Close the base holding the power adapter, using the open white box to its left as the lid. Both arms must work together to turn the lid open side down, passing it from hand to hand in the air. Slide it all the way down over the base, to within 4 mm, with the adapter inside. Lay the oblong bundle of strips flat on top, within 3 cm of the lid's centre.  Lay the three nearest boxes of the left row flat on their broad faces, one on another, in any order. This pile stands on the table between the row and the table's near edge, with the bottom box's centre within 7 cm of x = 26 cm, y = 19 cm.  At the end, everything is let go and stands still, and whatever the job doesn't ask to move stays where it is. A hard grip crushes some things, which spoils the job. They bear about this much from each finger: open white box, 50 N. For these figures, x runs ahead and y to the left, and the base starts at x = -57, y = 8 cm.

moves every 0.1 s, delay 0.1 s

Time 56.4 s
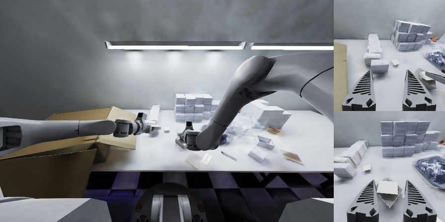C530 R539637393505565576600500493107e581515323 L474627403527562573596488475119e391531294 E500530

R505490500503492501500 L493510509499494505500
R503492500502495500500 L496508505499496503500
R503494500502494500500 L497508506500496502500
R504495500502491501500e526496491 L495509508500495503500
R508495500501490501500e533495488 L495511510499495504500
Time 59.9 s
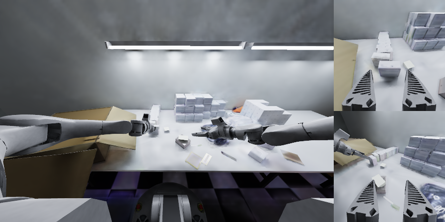C530 R560625391446555564577500564107e633526274 L469637414508565576599500490119e402537305 E500530

hold
hold
hold
L501507509
L502513515500501500500
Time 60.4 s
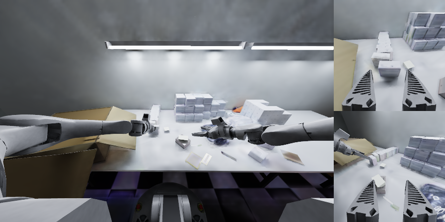C530 R560626391447555564577500564107e633527273 L468637415508565576599500490119e403538306 E500530

L503513515
L503511512
L503509511
L503508509
L502506508
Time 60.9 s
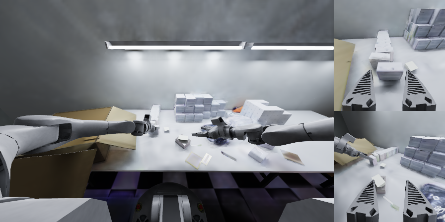C530 R560625391447555564577500564107e633527273 L469643421508565576599500489119e407540309 E500530

L502504506
L502503505
L502504505
L501504505
L501504505
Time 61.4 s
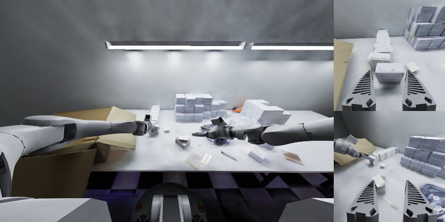C530 R560625391447555564577500564107e633527273 L469645424508565576599500489119e409541310 E500530

L501503505
L501502504500500499494
L501501502500500499494
L501500501500500499488
L501499501500500500488
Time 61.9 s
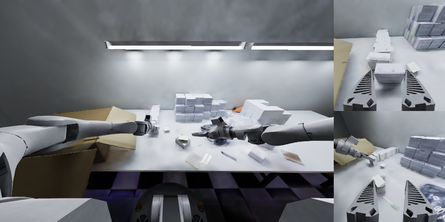C530 R560625391447555564577500564107e633527273 L470646424509565576599500489109e410542311 E500530

L501499501500500500488
L501499501500500500488
L500500501500500500494
L500500501500500500494
L500500501500500500494
